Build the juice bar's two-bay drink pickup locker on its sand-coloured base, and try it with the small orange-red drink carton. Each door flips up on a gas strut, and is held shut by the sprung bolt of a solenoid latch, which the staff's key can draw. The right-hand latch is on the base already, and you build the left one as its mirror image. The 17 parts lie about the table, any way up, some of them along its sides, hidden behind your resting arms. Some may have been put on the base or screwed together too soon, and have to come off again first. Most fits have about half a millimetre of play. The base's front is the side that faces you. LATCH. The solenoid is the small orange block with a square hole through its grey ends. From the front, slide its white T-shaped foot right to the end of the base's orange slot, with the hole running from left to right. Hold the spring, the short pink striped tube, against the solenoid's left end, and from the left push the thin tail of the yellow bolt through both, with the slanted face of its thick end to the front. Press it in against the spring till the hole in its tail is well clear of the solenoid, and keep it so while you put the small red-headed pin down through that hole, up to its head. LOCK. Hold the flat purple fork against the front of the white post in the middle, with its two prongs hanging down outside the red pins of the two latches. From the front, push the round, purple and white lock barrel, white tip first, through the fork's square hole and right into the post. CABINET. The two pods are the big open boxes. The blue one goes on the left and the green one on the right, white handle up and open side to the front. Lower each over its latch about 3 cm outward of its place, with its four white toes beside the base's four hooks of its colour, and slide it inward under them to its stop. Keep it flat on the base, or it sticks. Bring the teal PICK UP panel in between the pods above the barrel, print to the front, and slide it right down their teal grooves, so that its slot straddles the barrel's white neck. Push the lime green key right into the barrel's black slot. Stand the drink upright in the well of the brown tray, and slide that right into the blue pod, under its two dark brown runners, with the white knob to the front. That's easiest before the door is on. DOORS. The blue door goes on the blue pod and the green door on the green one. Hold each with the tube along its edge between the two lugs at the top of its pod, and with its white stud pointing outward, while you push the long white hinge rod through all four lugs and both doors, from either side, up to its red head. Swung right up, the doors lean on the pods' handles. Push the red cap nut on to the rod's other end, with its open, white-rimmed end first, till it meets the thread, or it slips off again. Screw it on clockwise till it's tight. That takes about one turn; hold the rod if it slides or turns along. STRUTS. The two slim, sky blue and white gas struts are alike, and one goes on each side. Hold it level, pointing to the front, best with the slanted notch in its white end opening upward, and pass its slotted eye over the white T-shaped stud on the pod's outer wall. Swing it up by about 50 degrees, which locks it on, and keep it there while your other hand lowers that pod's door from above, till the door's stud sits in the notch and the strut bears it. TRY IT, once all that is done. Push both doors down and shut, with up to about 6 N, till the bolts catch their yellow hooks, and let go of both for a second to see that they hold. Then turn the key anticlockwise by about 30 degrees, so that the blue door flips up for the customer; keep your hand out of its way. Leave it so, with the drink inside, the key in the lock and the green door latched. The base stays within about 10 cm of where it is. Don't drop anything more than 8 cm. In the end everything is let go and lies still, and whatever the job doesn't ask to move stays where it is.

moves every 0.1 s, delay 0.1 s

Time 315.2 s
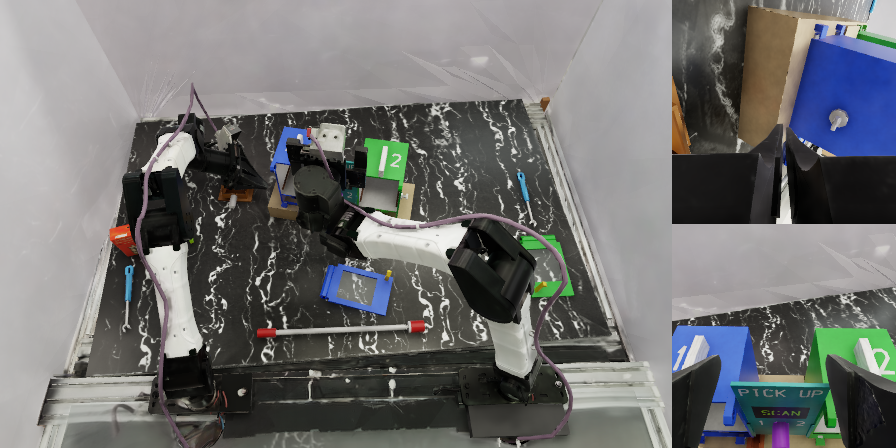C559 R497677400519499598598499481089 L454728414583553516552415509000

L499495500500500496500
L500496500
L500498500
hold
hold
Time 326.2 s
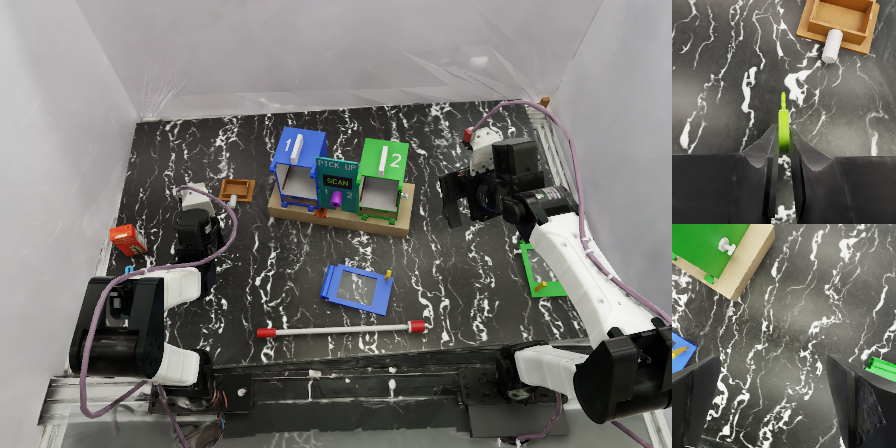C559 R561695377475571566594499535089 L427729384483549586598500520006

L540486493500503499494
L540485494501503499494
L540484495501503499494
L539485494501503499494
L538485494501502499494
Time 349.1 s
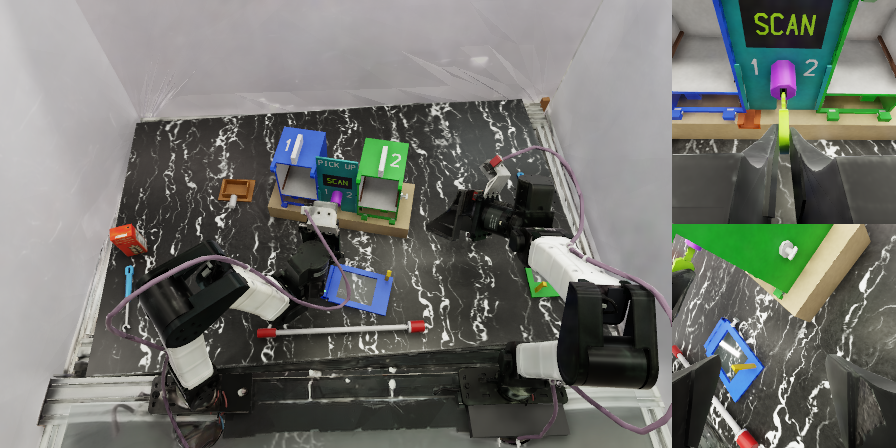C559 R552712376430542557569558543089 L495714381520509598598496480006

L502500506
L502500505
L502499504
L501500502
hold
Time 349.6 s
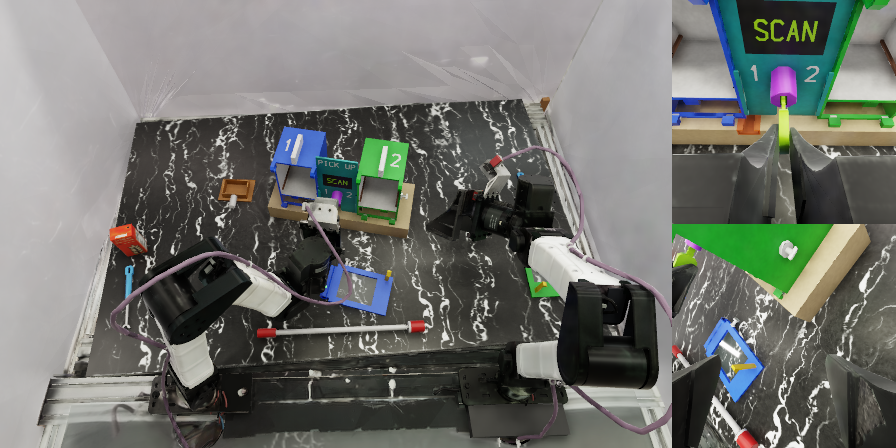C559 R552712376430542557569558543089 L495714383520509598598496481006

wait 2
L501500503
L502500505
L502500507
L502500508
L501500508
L501500508
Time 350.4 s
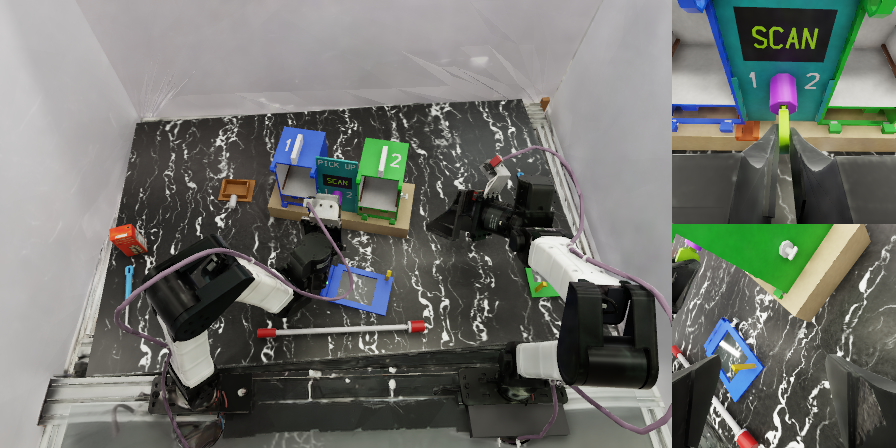C559 R552712376430542557569558543089 L496714385520509598598496481006

L501500505
L501500502
L501500503
L501500503
L501500502
L501500502
L501500502
L501500502
L501500502
L501500502
L501500502
L501500502
L501500502
L501500502499500500521
L501500502499500500521
L500500502499500500519
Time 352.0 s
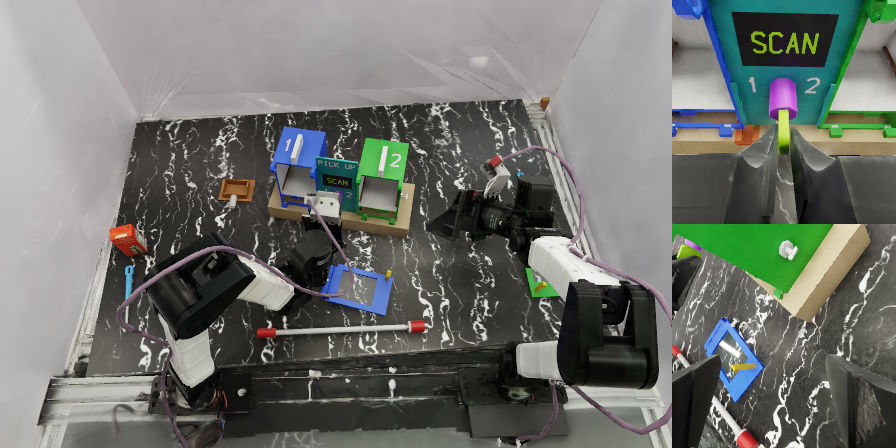C559 R552712376430542557569558543089 L496714387520509598598496480016

L499501499
L499502497
L499501497
L499500498
L498500498
L498500498
L496493485
L494486472
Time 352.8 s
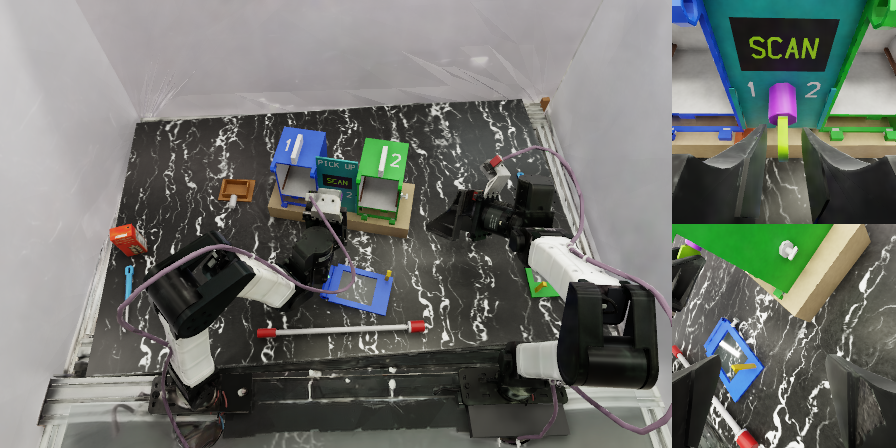C559 R552712376430542557569558543089 L496714387520510597598497480026

L494484474
L486476476499498498500
L474478480497496498500
L471488482495495500500
L464492488493494500500
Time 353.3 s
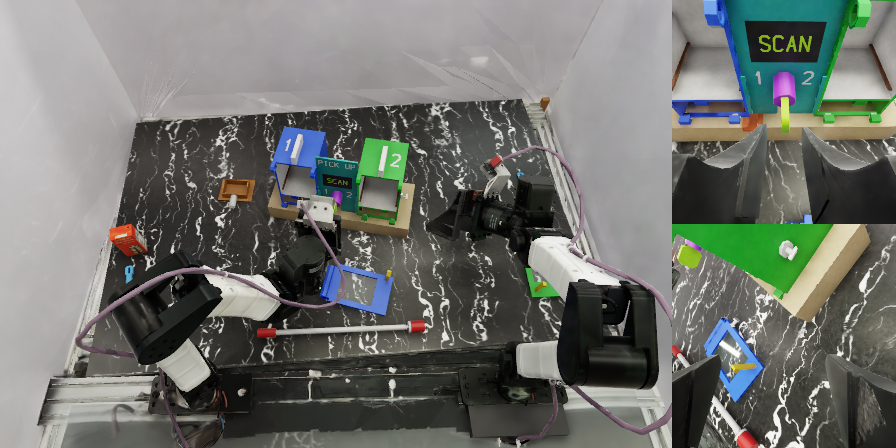C559 R552712376430542557569558543089 L492707378522511597598496479026

L459499496490493502500
L452506499487493503500
L449505500486493503500
L452506497485496502500
L457509495484497503500
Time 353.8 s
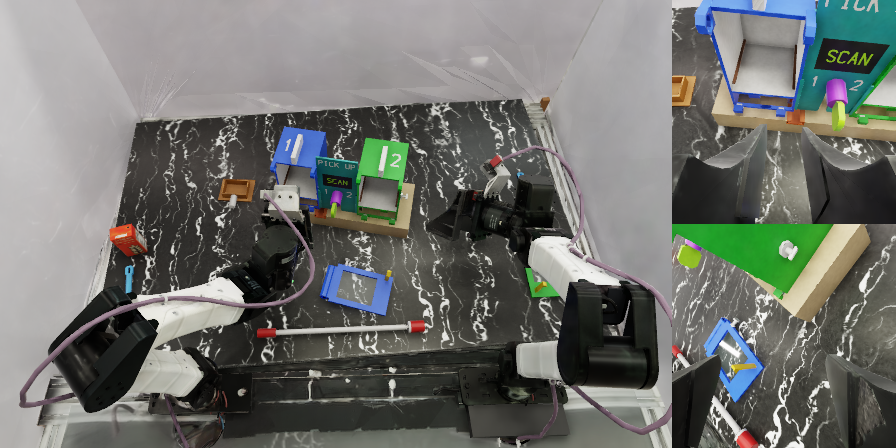C559 R552712376430542557569558543089 L474701378511519597599493490026

L457508494483498502540
L459505495484498502540
L462500496485498500534
L463494497487498499507
L463493497487499499500
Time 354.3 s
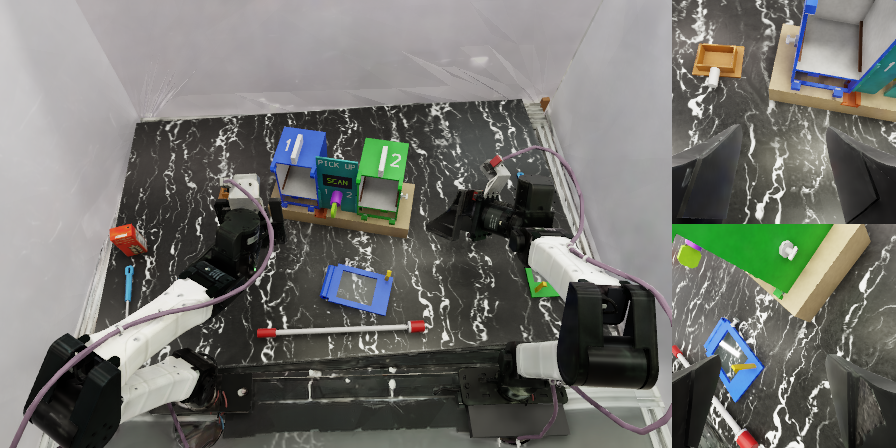C559 R552712376430542557569558543089 L457702377504535594600493498069

L464493497487499499500
L463492498487499500500
L464492497487500500500
L464492497488501501500
L463493497488501501500
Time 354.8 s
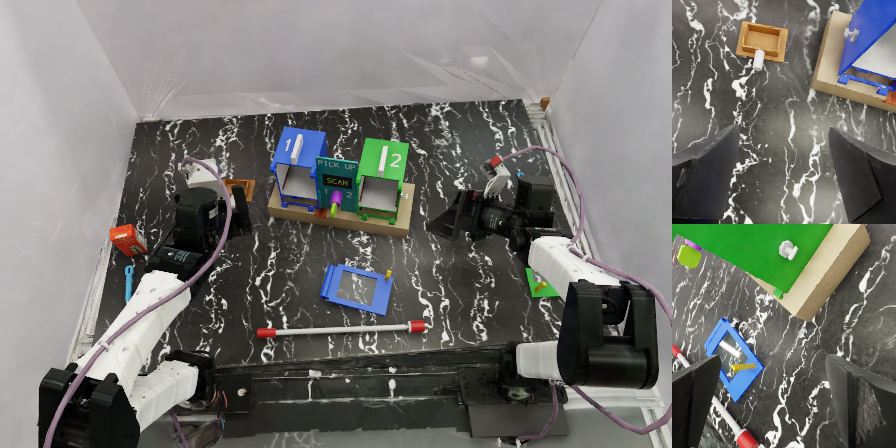C559 R552712376430542557569558543089 L437700377496550587599491509071

L463495498488501501500
L465497499487502501500
L464499499487502501500
L463500499487502501500
L464500499488501501500
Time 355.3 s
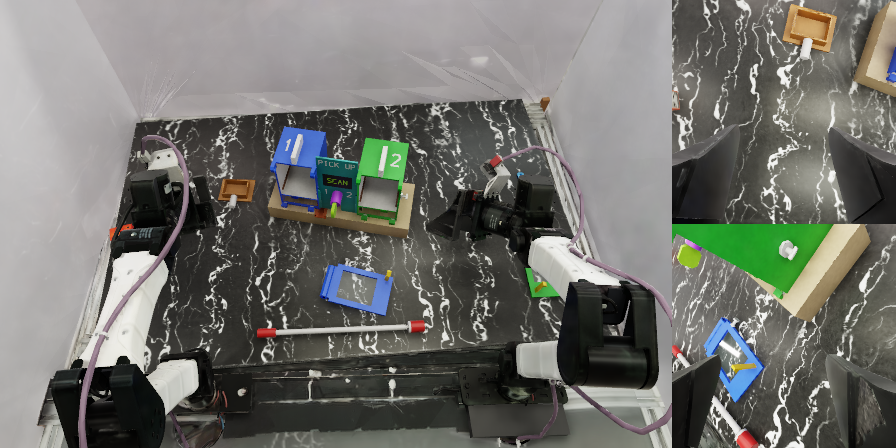C559 R552712376430542557569558543089 L420699377492562578598492517071

L463502499489501500500
L463503500489501500500
L466504500490501500500
L466507501490501501500
L466510502490502501500
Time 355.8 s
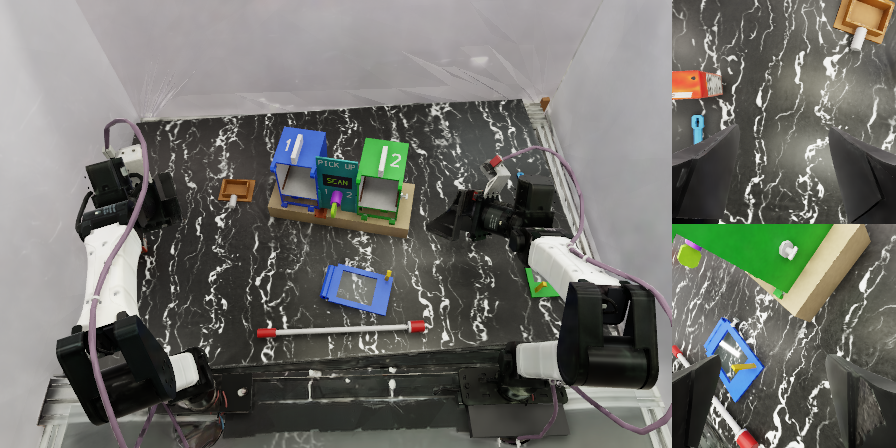C559 R552712376430542557569558543089 L405702376488572568597494524071

L472508502492502501500
L470512502493501501500
L470514502493501501500
L468518504493500500500
L467519504493500500500
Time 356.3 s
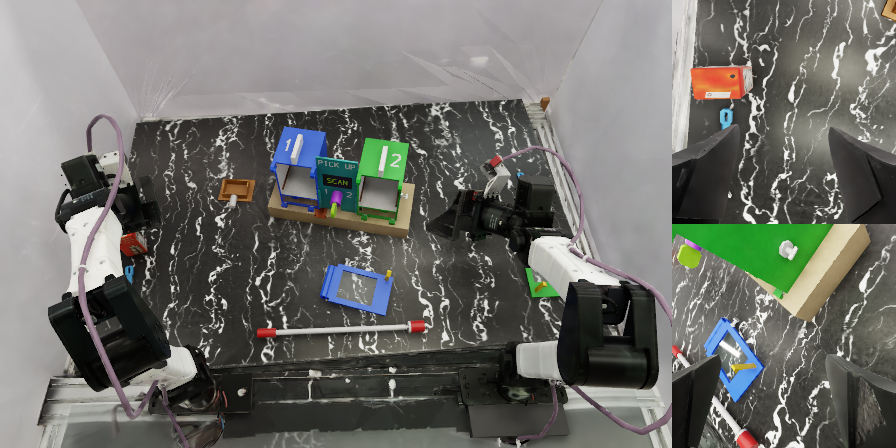C559 R552712376430542557569558543089 L392708375487580558596496527071

L478512504496501501500
L482509505497502501500
L484505506498502502500
L482506507
L485504506
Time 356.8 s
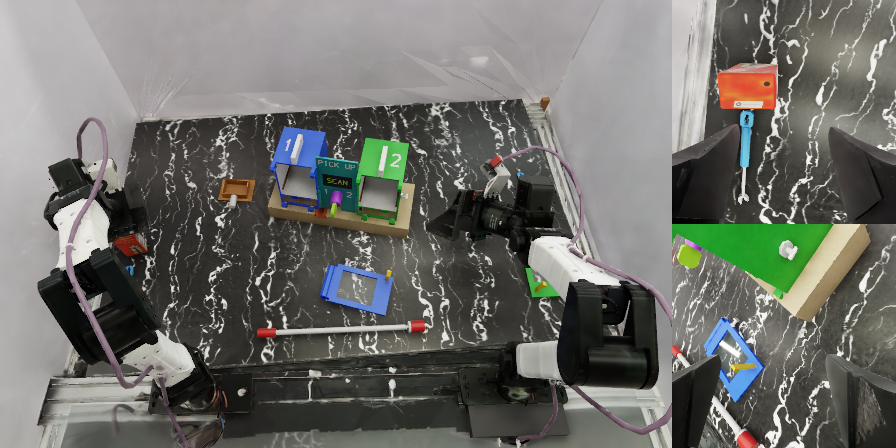C559 R552712376430542557569558543089 L384716375487585551595498530071

L486502506499501502500
L487500508
L487500508
L486502506500501502500
L486501506
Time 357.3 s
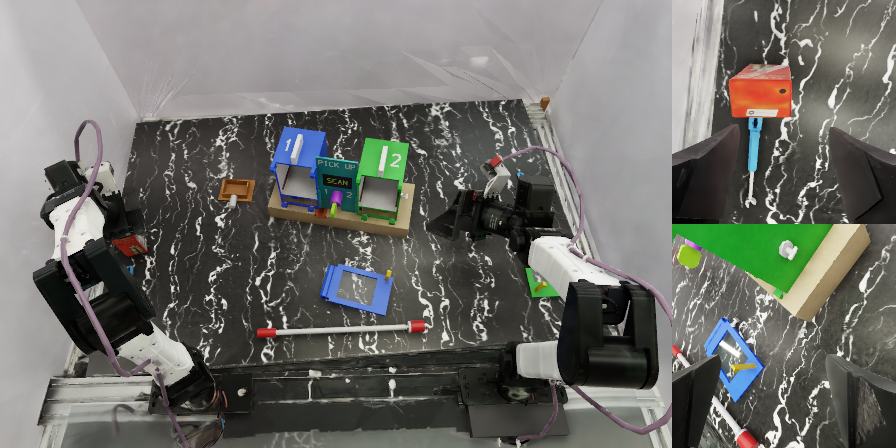C559 R552712376430542557569558543089 L381719375487587548595498530071

L486501507500500502500
L488500507
L490497507
L491496507501501503500
L492495507501501503500
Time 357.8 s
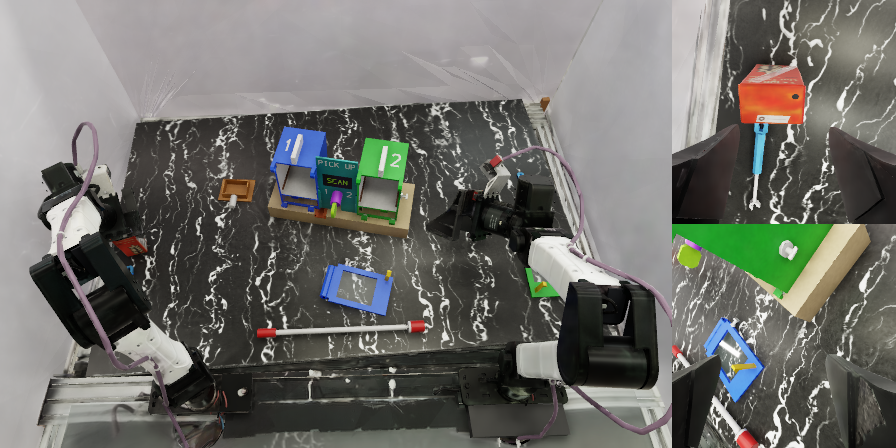C559 R552712376430542557569558543089 L379721375487588547595498531071

L492495506501501503500
L493496505501501503500
L493496505
L494496505
L495497504
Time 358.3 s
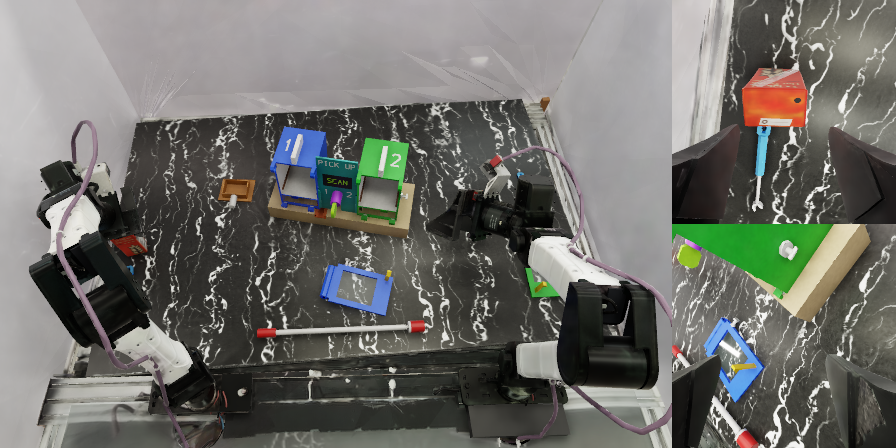C559 R552712376430542557569558543089 L378720376486587547595499530071

L497499502
hold
hold
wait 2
L498508502501501499500
L497514505
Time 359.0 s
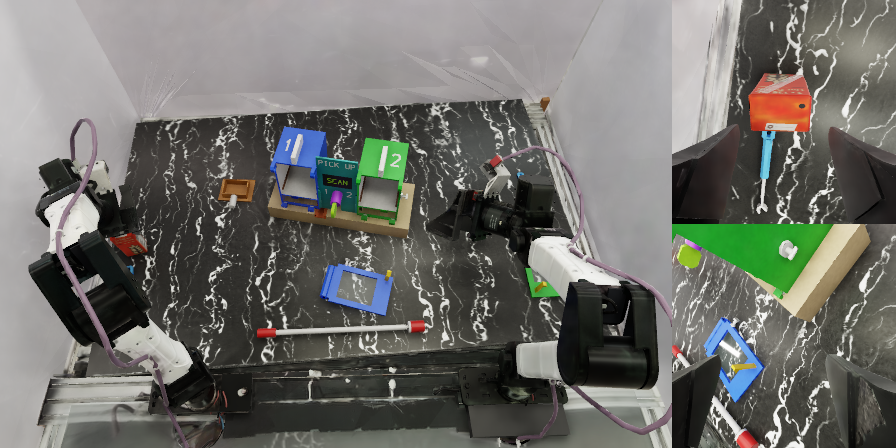C559 R552712376430542557569558543089 L377720377485586548595500530071

L496519507501502498500
L500519506501502497500
L502516505501502497500
L504513504502502497500
L505513503501502497500
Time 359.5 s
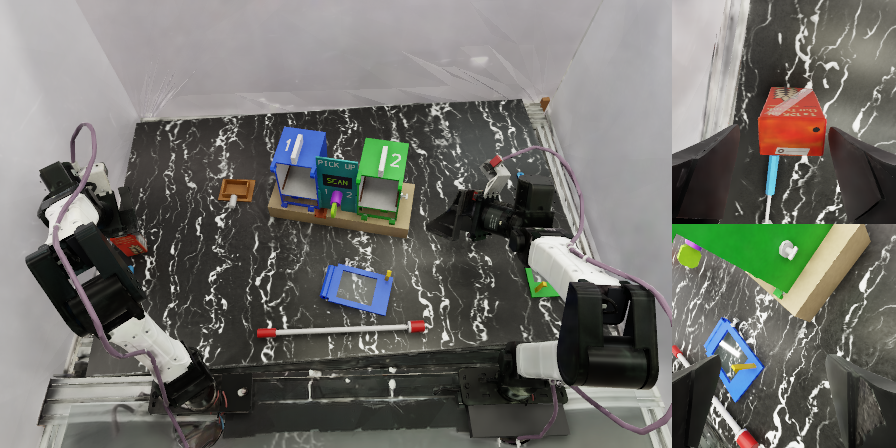C559 R552712376430542557569558543089 L374724379484586549595501530071

L506515501501502497500
L508516500500502496500
L509517500500503496500
L509514499499503496500
L510512498499502496500
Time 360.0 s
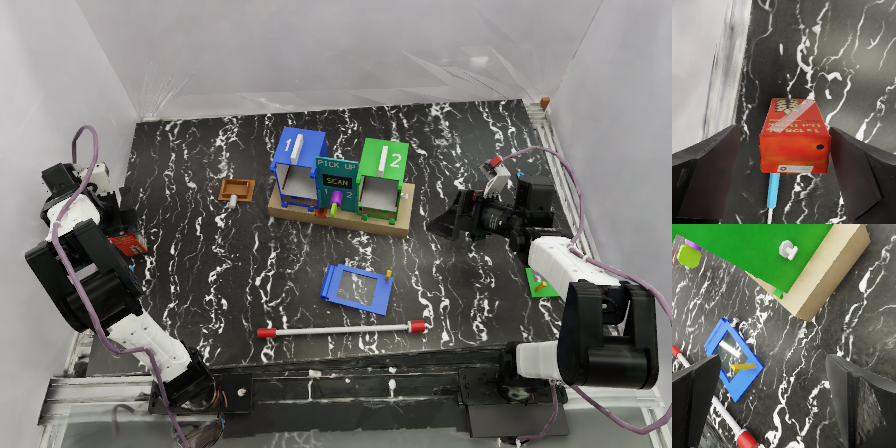C559 R552712376430542557569558543089 L373727381484585550596501529071

L510510497499502496500
L510508497499502497500
L510508496499502496500
L510508496499502496500
L509508496499501497500
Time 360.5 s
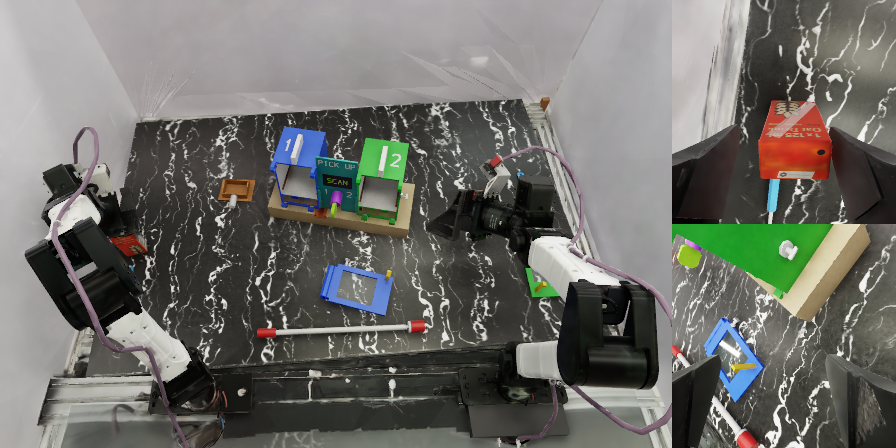C559 R552712376430542557569558543089 L373728381485585550596500529071

L507506497499501498462
L504503499500501499462
L501499501501500499473
L500498501501500500492
L500498501501500500492
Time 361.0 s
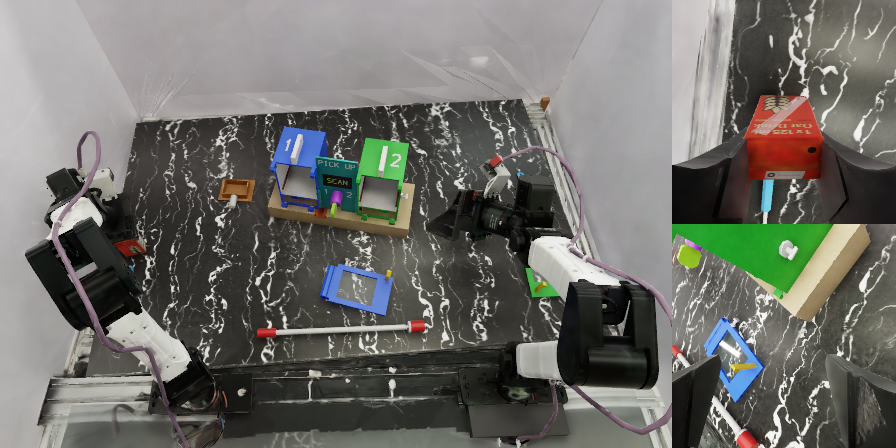C559 R552712376430542557569558543089 L375730380488586549596498528042

L500499501501500500492
L499498501
hold
hold
hold
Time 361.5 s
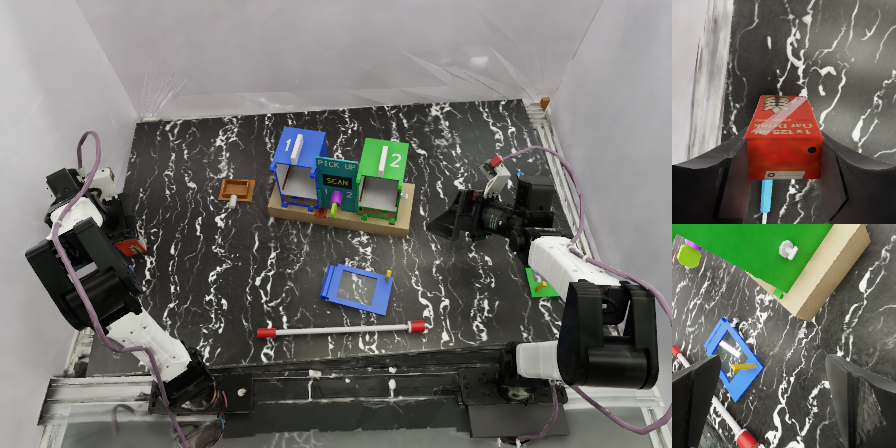C559 R552712376430542557569558543089 L375730380488586550596497528042

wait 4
L501486501
L502472501
L514469509500502500490
L525467519501505501490
L531471524501506502490
L537477525500506502490
L534481523500504502490
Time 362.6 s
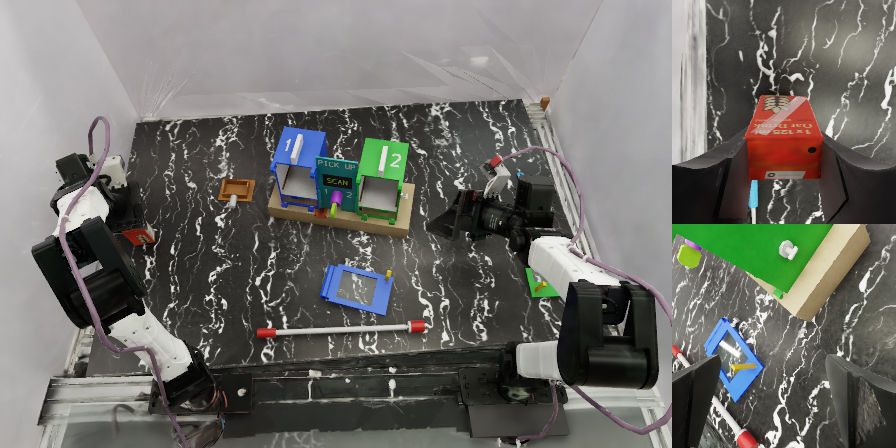C559 R552712376430542557569558543089 L383724385493586550598497520042

L530483522500502502490
L531485524500502502490
L531487526499502502490
L530490525498502502490
L531495525497503502490
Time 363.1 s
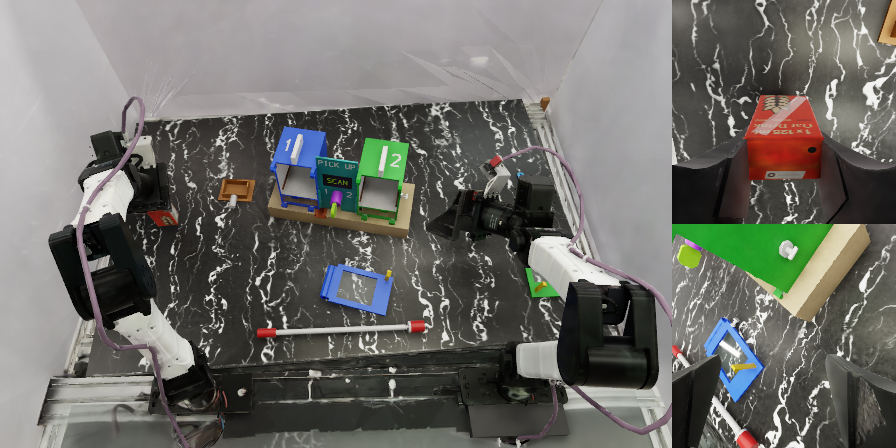C559 R552712376430542557569558543089 L399719397497585552600498510042

L532497523497503502490
L530497522497502502490
L532495524497502502490
L532494525498502502490
L528494523498502502490
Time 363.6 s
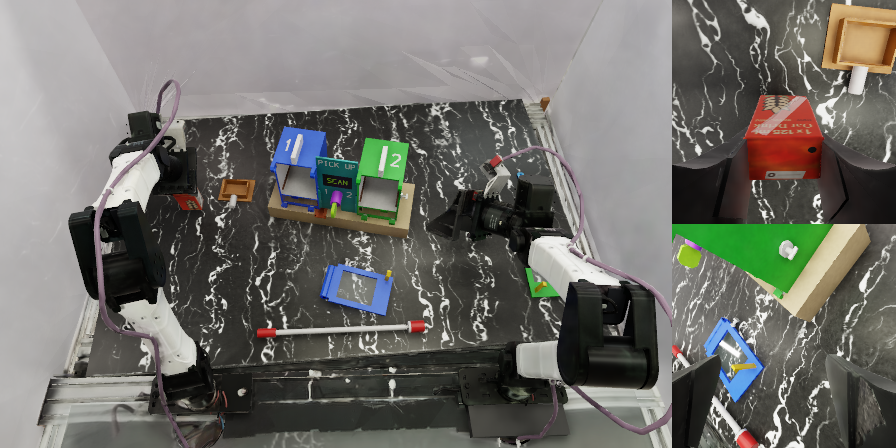C559 R552712376430542557569558543089 L411719405500586551600499502042

L530495522498502502490
L529495522497502502490
L525496519497502502490
L524497517497502502490
L520498512497501502490
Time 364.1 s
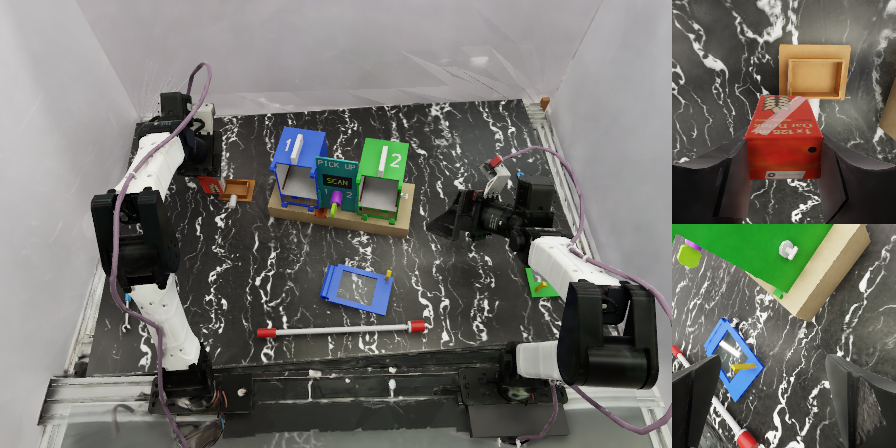C559 R552712376430542557569558543089 L424717415504586551600499494042

L517498511497500502490
L514497510
L510498507498499502490
L506501505498499502490
L505503504498499502490
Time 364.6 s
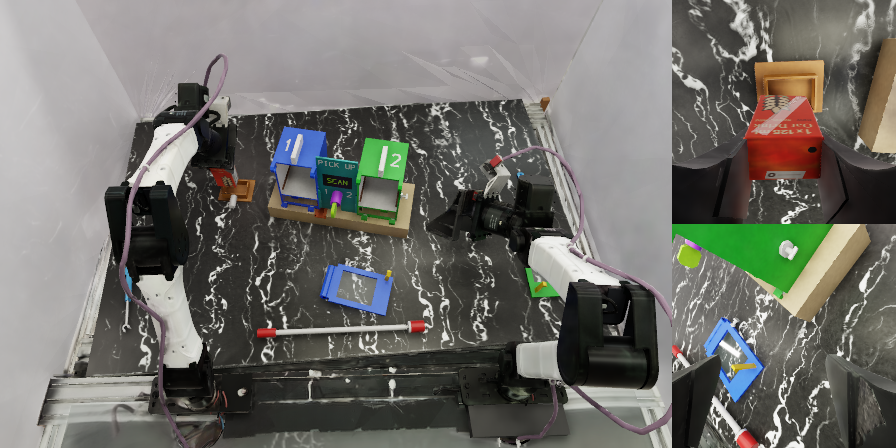C559 R552712376430542557569558543089 L430717419506586550599498490042

L504505505499498502490
L505505506
L506505506500499502490
L506505508
L504503508
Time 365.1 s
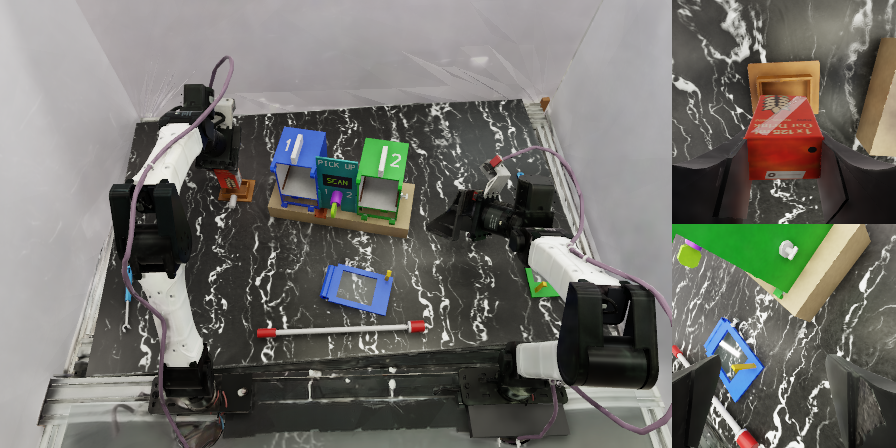C559 R552712376430542557569558543089 L432719419507587548599499489042

L502501507501498502490
L500498507501498502490
L500497507502498502490
L500496507502498502490
L500497507502498502490
L500497507501498502490
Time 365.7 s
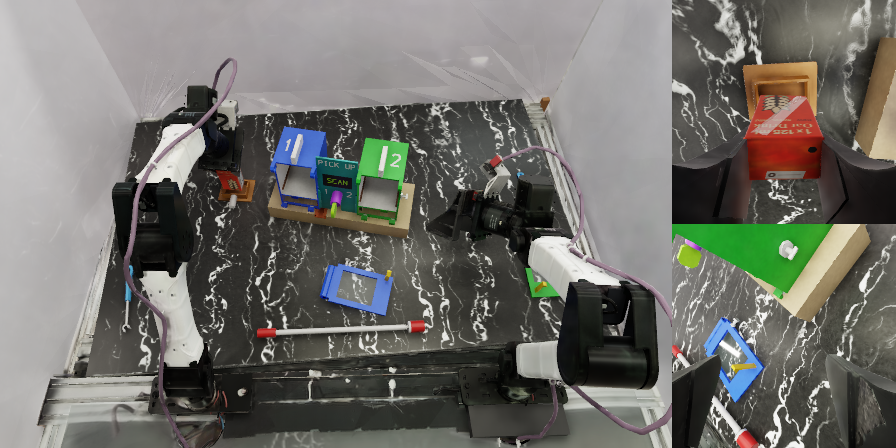C559 R552712376430542557569558543089 L433720420507588548599499489042

L500498505
L499499502
L499501498
L499501497
L499501497
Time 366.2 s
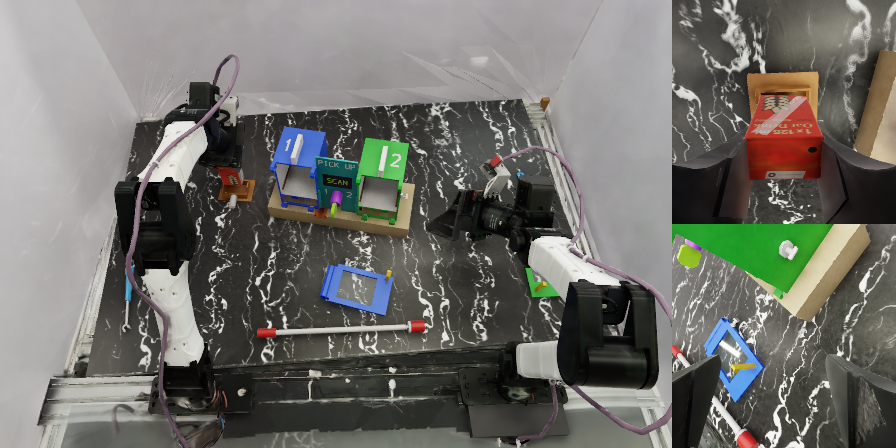C559 R552712376430542557569558543089 L433719422504587550600501490042

L500501497
L500501497
L500501498
hold
hold
hold
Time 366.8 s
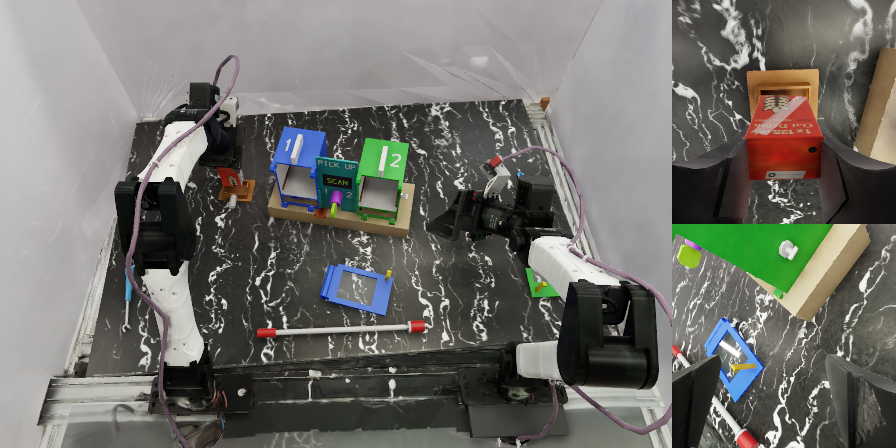C559 R552712376430542557569558543089 L433720421504587549600501490042

hold
L500502499
L499503499
L498505499501500500490
L497507498
L497508498
L497507498501499499490
L497505499
L497505500503499499490
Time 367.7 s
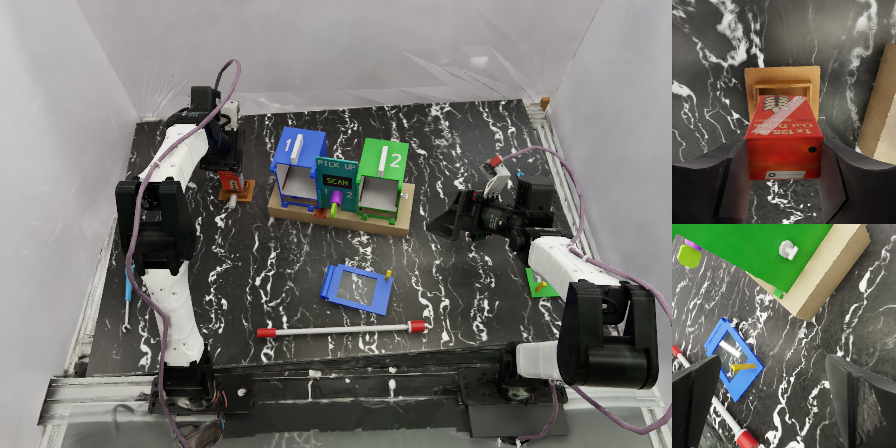C559 R552712376430542557569558543089 L433722420504588548600500490042

L498503499
L499499500503500499490
L499495502503500499490
L499494501503500499490
L498495501503500499490
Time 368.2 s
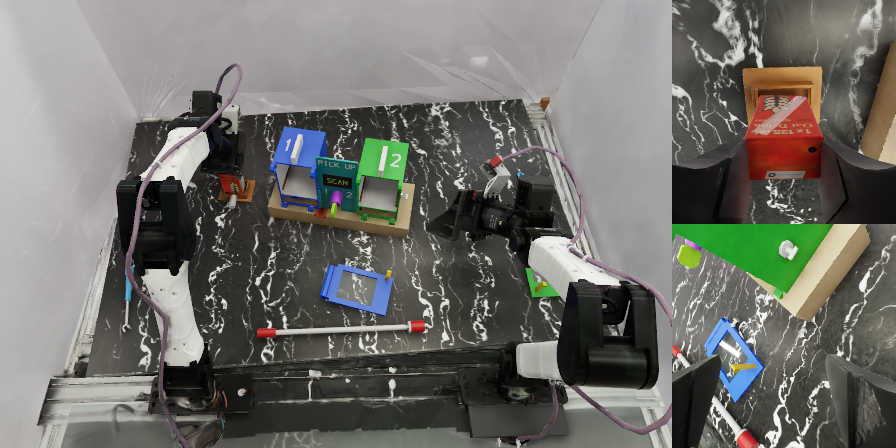C559 R552712376430542557569558543089 L433724420504588547600500490042

L499495500
L500494500
L500491501
L500489502
L500492501
